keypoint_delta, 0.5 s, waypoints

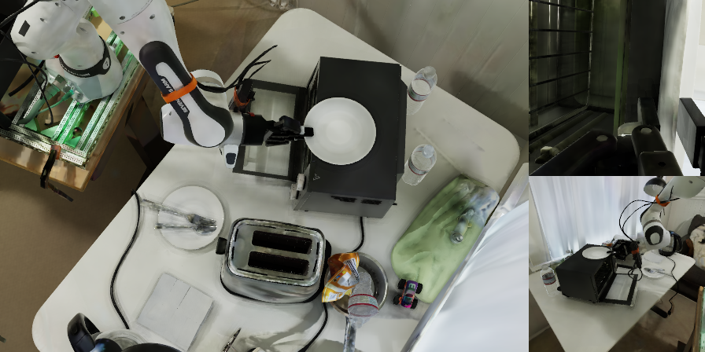R 96 1235 502, 94 32 6, 32 -95 1, 19. Camera 1449, 0 95 31, 100 0 0

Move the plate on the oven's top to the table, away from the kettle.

R500500500505483500493518499
